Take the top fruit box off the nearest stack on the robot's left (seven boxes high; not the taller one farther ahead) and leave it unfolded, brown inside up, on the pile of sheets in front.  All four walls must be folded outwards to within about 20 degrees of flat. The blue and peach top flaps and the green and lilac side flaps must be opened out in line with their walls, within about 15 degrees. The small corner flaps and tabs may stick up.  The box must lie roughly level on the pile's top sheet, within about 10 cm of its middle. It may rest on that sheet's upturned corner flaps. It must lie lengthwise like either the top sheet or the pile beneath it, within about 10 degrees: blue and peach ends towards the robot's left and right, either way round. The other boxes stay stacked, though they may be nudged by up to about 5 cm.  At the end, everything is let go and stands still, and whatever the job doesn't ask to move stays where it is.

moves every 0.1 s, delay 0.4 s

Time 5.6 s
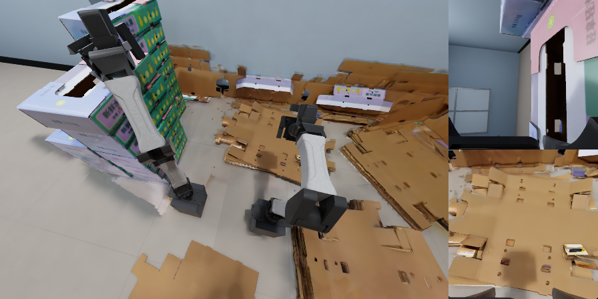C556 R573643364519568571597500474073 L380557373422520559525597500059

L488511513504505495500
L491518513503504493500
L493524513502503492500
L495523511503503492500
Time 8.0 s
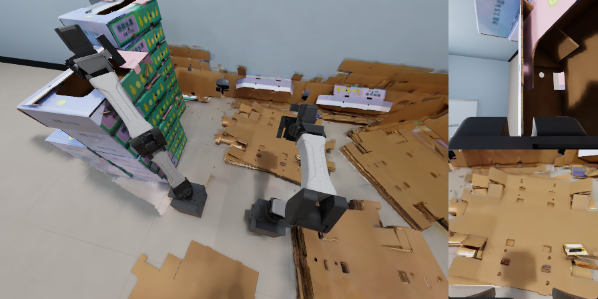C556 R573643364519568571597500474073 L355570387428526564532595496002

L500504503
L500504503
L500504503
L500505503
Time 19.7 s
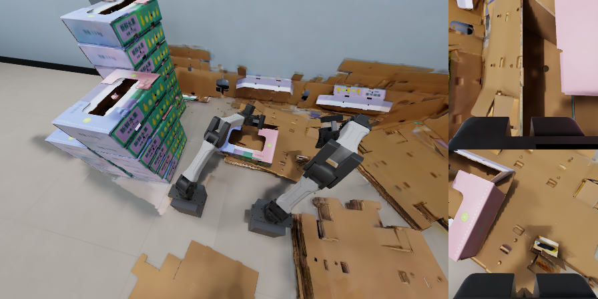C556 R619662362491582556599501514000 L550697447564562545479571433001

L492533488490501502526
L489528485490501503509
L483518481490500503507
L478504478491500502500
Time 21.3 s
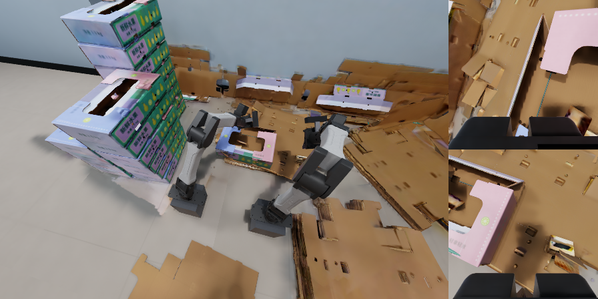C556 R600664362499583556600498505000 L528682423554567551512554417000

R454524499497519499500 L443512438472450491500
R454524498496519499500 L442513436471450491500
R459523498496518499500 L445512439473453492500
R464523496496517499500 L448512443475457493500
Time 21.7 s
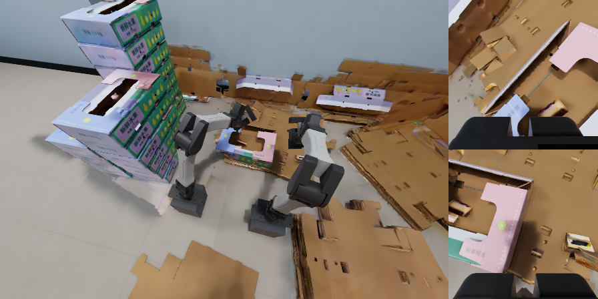C556 R583667364506583555600497495000 L516673411541568561551538423000

R477521494496515499500 L457512454479465496500
R486520492496513500500 L465513463482473498500
R495519491496509500500 L476514473486482501500
R499520490495506500500 L482514479488488502500
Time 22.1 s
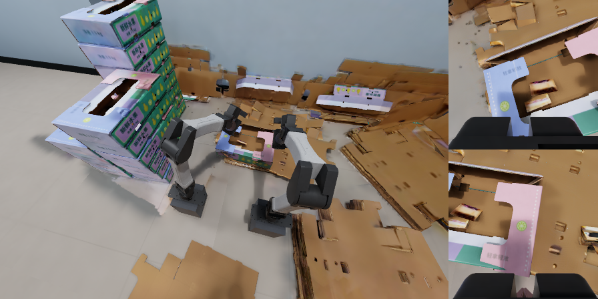C556 R566670366513583553598495483000 L503672395525576560583515446000

R499520490494503500500 L485512483491492503500
R499518491494502500500 L486510485492494504500
R498518491494501500500 L487510486493495504500
R498518491494500500500 L487510487493495504500
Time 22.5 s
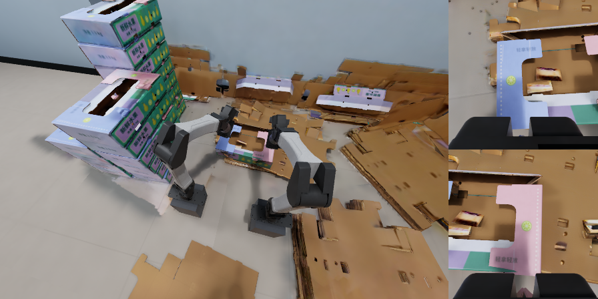C556 R561671367519583553596495473000 L496672388517581556594505465000

R498517491494500500500 L489508489494496504500
R499514494495500500500 L491506491495498503500
R499509497497500500500 L494504495497499502500
R500506498 L497502497
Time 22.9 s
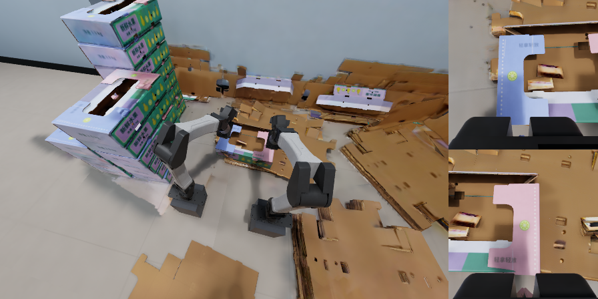C556 R561672366521583552595495470000 L495673387515582555595504468000

R500503499 L500501499
hold
L502500501
L502500501
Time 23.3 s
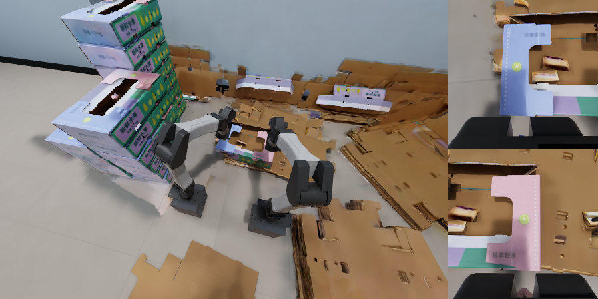C556 R561675365521585549595494471000 L493674385511585551595506471000

L502500501
L502499501
L502499501
L501500501
L501500501
L501500501
L502499502
L501499502
R500503504 L504501506
R500505509499500500500 L506504510500500500500
R500512522498500501500 L514512521499501502500
R501516535498500502500 L521520533499501503500
R501516552500501503500 L529527546499501504500
R501516563503501504500 L532529553500501505500
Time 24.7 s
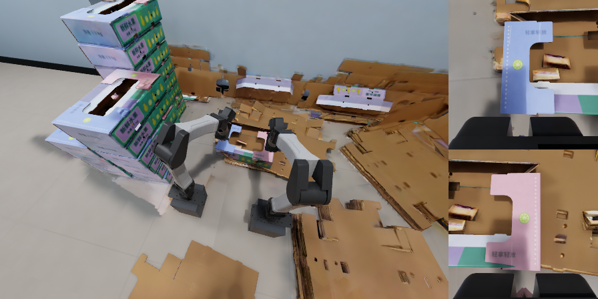C556 R561676365521585548595493471000 L492675384510586551595506471000

R499516568503501505500 L534529557500501505500
R499518567503501506500 L534529558500502505500
R499521561502501506500 L530532551500502505500
R500524553502502506500 L524537543498502507500
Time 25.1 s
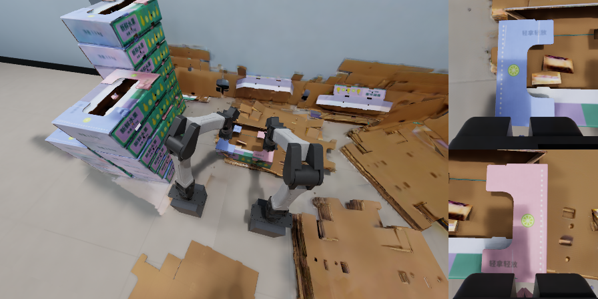C556 R561686373520589541595491471000 L497682392506588547595509471000

R501530538502502506500 L514545528496502507500
R502535527502502505500 L508551517495502507500
R505533516502501504500 L499552506495502506500
R507529514503501504500 L497550506497502504500
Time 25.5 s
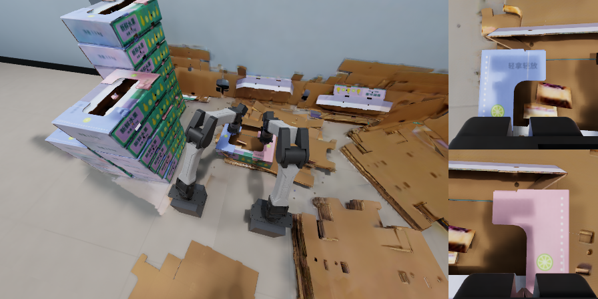C556 R561696392519590540595493471000 L510691410505587548595511471000

R508516513505501503500 L491536510500501503500
R509508510505500503500 L484525515
R506504506503500503500 L472514516502501503500
R504503503 L465506516502501505500
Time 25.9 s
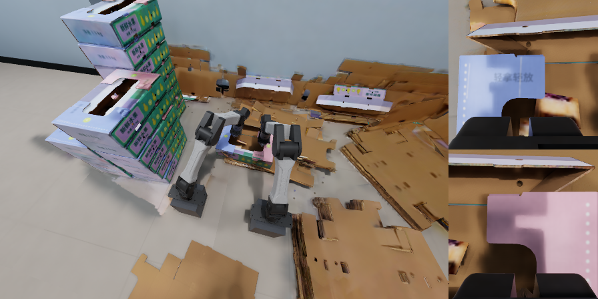C556 R561709398517591537595494470000 L512705415500590544594515470000

R503503501 L460498516502502506500
R503504500 L459489518503502506500
R503504500 L454487521504502504500
R504504500 L447490524503502504500
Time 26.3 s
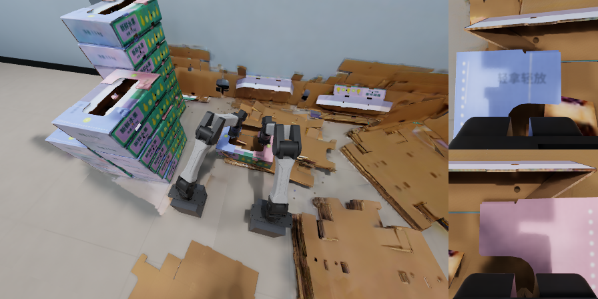C556 R563712400517590540595497469000 L507710417498590544594516470000

R503503500 L445498525503502503500
R503502499 L448505523502503501500
R503502499 L456511520502504500500
R503501499 L464512520502505498500
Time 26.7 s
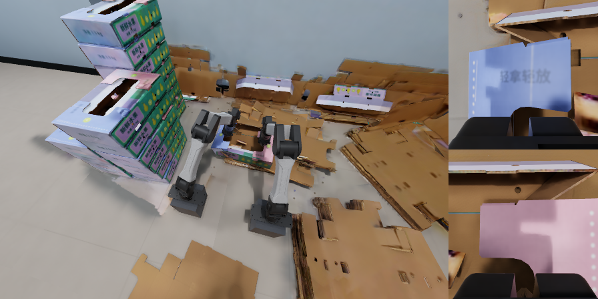C556 R563712401516590541595498469000 L498710420495590544593520470000

L476513520503506497500
L483516519503506496500
L505514513500505495500
L524514507497504494500
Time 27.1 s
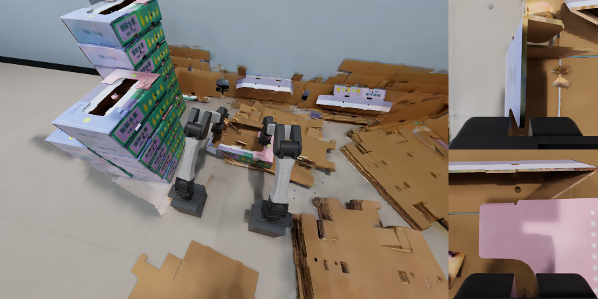C556 R563713401514590541595500469000 L476712426489589544593525474000

R499498500 L549510501495502492500
L569506494493500489500
L584508483491499488500
L588514475488497487500
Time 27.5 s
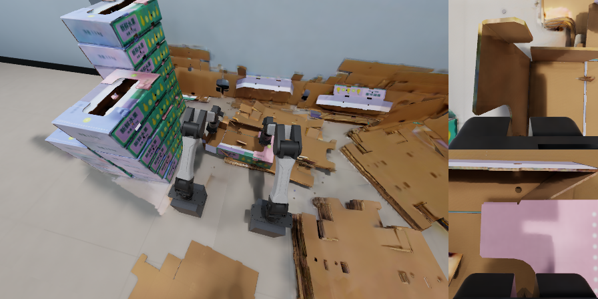C556 R564713400514590540595499469000 L469712431491588547594524474000

L582524470486495488500
L574532468485493489500
L555540470485493492500
L542544474487494494500
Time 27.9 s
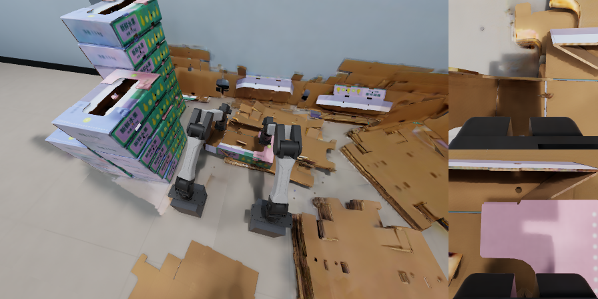C556 R564713400514590540595499469000 L489709433499588548595516472000

L525546480489496496500
R500499500500500499500 L516545485491497498500
R500499500499500495500 L509537490493498498500
R501499500498500491500 L508528493495498498500
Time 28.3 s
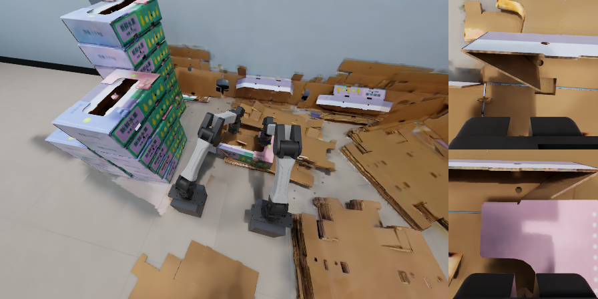C556 R564713400514590540595499469000 L513715427506590543596505474000

R508497498496500487500 L506519496496499498500
R512495495495500484500 L507514498497499497500
R522493490494500485500 L507512498497500498500
R531490486495500487500 L506513496497500498500
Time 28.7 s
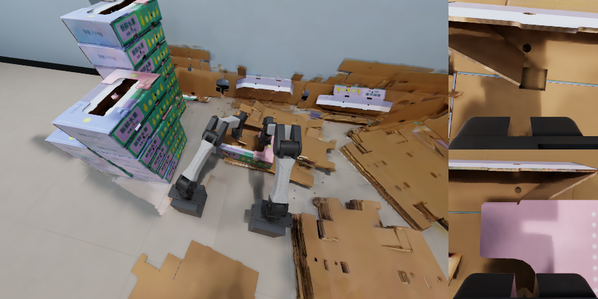C556 R564713401515590540595498469000 L517725424505592538597504477000

R540489483495500490500 L505514496497500498500
R548487481496500492500 L505514495496500498500
R557488478498501494500 L505513495497501498500
R559490476499501495500 L504511495497501499500
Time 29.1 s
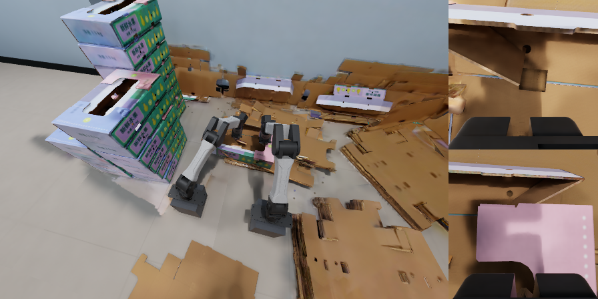C556 R567710400526589538594485470000 L517725424506592538597503478000

R557498478500500497500 L502509495
R551505482 L502509495
R542508488503497499500 L502508495
R536511495505496500500 L502508495
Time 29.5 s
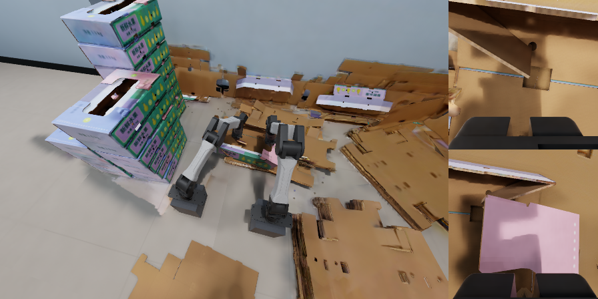C556 R579709396531589534593478470000 L518726425506592538598502478000

R526517500506495501500 L502507495
R518523503505495501500 L502507495
R504529505504496501500 L501506495
R492532506503496502500 L502506495
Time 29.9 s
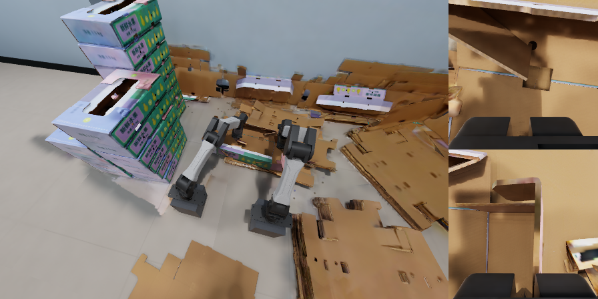C556 R598711388535589529591474468000 L518727425506593537598503478000

R481514506503497504500 L502506495
R475494508504498505500 L502506495
R464470512507497507500 L501506495
R453451514509495509500 L501506495
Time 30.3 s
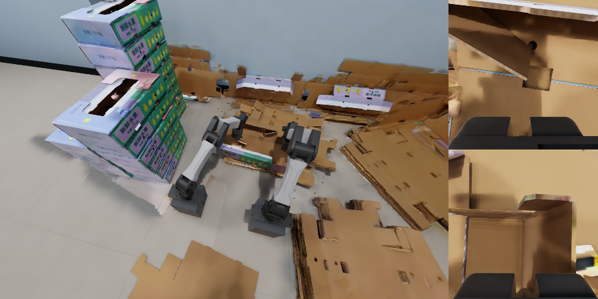C556 R605715387536588531591474469000 L518727425506593537598503478000

R440437518514493511500 L502506495
R433430521518491512500 L502506495
R431439519518491513500 L501506495
R433453515516491514500 L501506495
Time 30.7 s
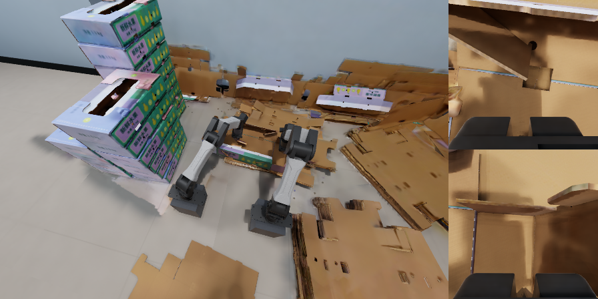C556 R600717388533589531593476471000 L518727425506593537598503478000

R448470507511493512500 L502506495
R461480503508495510500 L501506495
R477486501506497508500 L501506495
R485487501505499506500 L502506495
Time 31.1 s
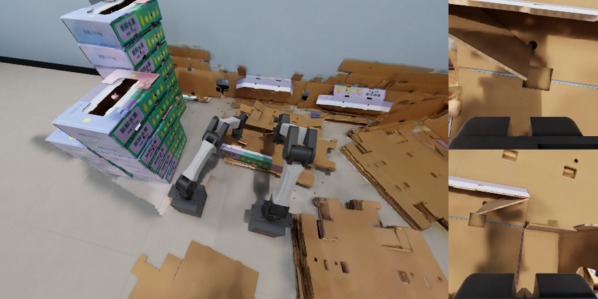C556 R582697396523584548596487477000 L518727425506593537598503478000

R489487501505499504500 L502507495
R490487501505499504500 L502506495
R490487500505499504500 L501506495
R490487500505499504500 L501506495
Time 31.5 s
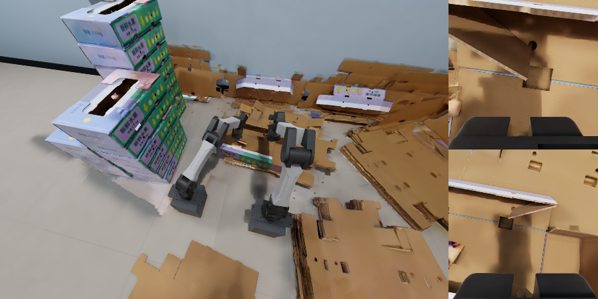C556 R573694397515584553598494482000 L518727425506593537598503478000

R492487502505499503500 L502506495
R494491504504499502500 L501506495
R496496504503500501500 L501506495
R498500502 L501507495
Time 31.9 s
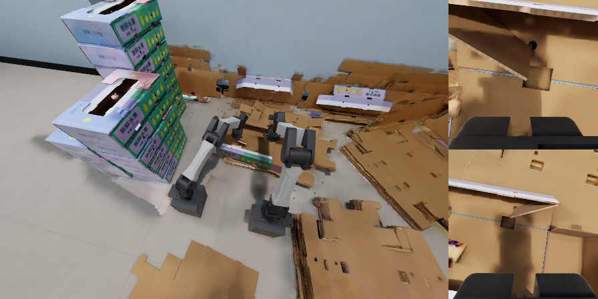C556 R572694397514584553598495482000 L518727425506593537598503478000

L501506495
L502506495
R502500501 L501506495
R501500501 L501506495
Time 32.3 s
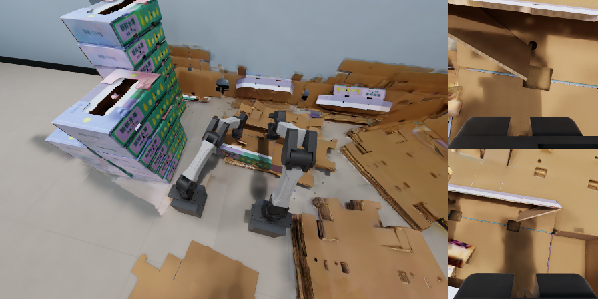C556 R570690397511582556598499482000 L518727425506593537598503478000

L501506495
L501506495
L501507495
R500504504 L502506495
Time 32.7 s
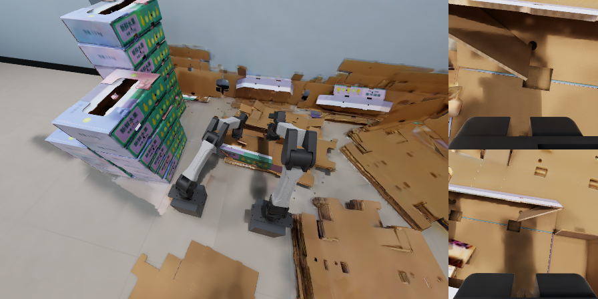C556 R570691397511582557598499482000 L518727425506593537598503478000

R498507509501500499500 L502506495
R494515523503501499500 L501506495
R490524535504502498500 L501506495
R487536549505503498500 L501506495
R487544558506504497500 L501506495
R491544560507505497500 L501506495
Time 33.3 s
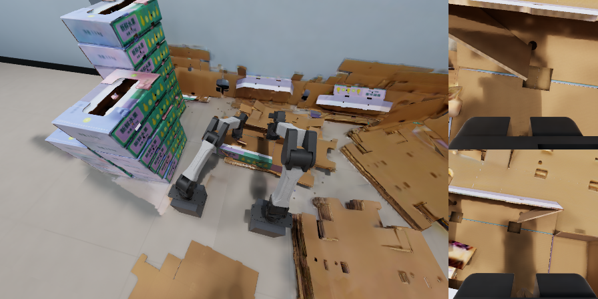C556 R569690398511581558598499482000 L518727425506593537598503478000

R494541561509505497500 L501506495
R503535558509505497500 L501506495
R510532554508505497500 L501506495
R516525548507504497500 L502506495
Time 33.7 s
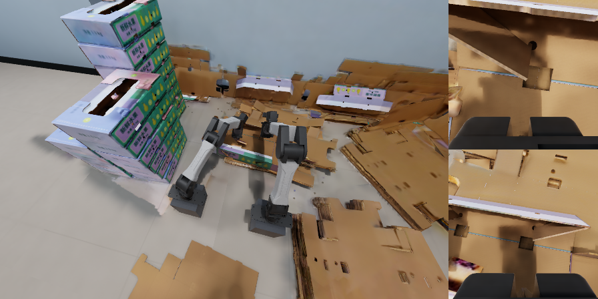C556 R563699411511578562599500483000 L518727425506593537598503478000

R519520543505503497500 L501506495
R520513538505503496500 L501506495
R521509535504503496500 L501506495
R524510530503503496500 L501506495
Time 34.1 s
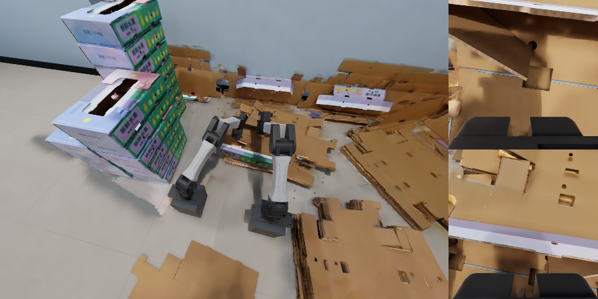C556 R561708429513572569598501481000 L518727425506593537598503478000

R527514528502503496500 L501506495
R528521525501502496500 L502506495
R527526523501502495500 L501506495
R525535519501502495500 L501506495
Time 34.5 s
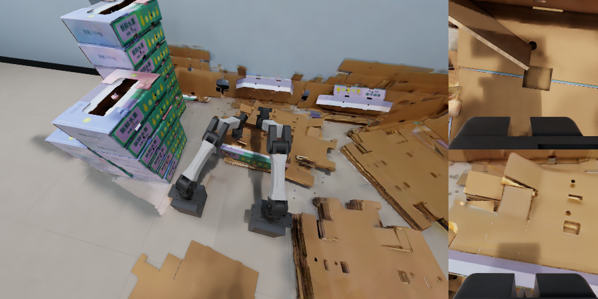C556 R562706444513563576598502481000 L518727425506593537598503478000

R522542517501501495500 L501506495
R520548514501501496500 L501506495
R519549513502501496500 L501506495
R518549509502501496500 L501506495
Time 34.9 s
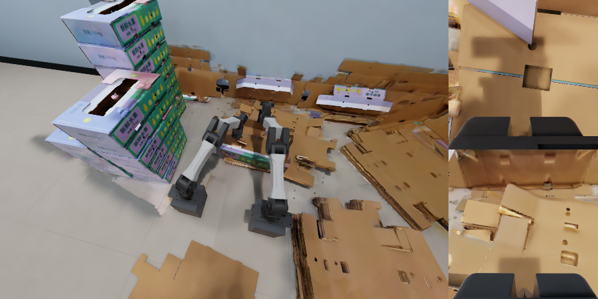C556 R568702456516553583598503480000 L518727425506593537598503478000

R517550505502502496500 L501506495
R514556499500502497500 L502503496499501499500
R512563494497501497500 L503500497
R511569489494501497500 L503493496
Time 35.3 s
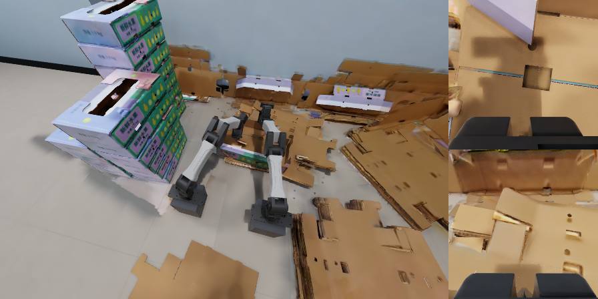C556 R570708463517548586598502480000 L518727425506593537598502478000

R510576484491501498500 L503487495498502498500
R508578480488502499500 L500486486493503500500
R506579478486502500500 L498485477488504502500
R505578476485501500500 L493488465482505504500
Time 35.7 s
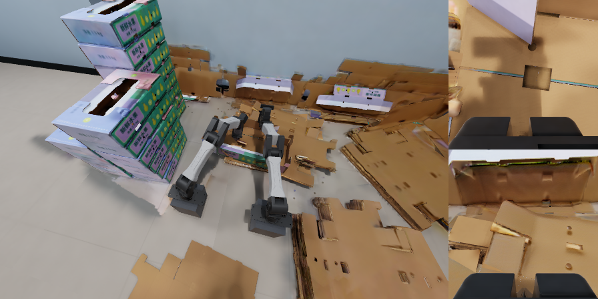C556 R572709468518537591598502480000 L518727425506593537598502478000

R504579474483501500500 L486490460479504507500
R504579473482501500500 L480489459479503509500
R504579473482501500500 L477487458479502510500
R504579473482501500500 L475481459481502510500
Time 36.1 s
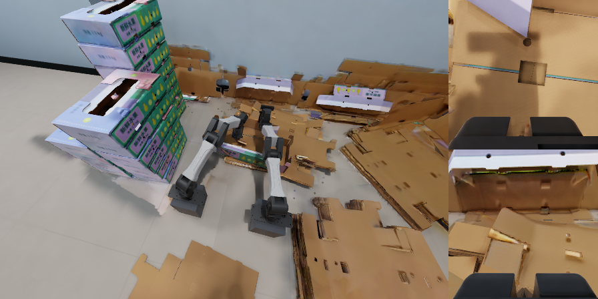C556 R573710470519532593598502479000 L519726423508594534597500477000

R504579473482501500500 L476474463484501509500
R504579472482501501500 L477468466487501508500
R503578472482501501500 L479463468491501507500
R502578471481501501500 L478459465494501506500
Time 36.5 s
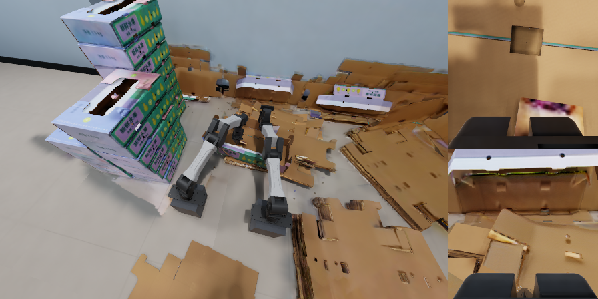C556 R573710470519531593598502479000 L518726412506599513597497475000

R502577471481501502500 L477454462497501505500
R502577470480501502500 L480454464502501503500
R502577470480501502500 L485457472507501499500
R502577470480501502500 L489467478512501497500
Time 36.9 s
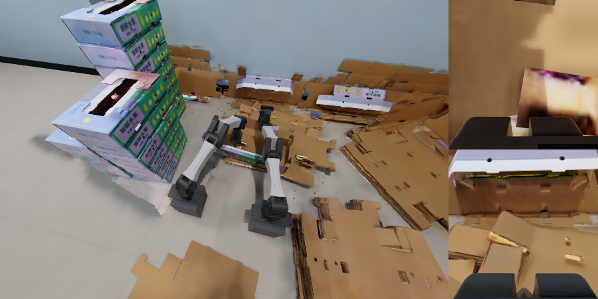C556 R574710471519528594598501480000 L513726401502600497597498475000

R502577470480501502500 L492476481514501496500
R502577470480501502500 L492482482515500496500
R502577470479501502500 L490487477512500497500
R502572471480501502500 L487490473510500499500
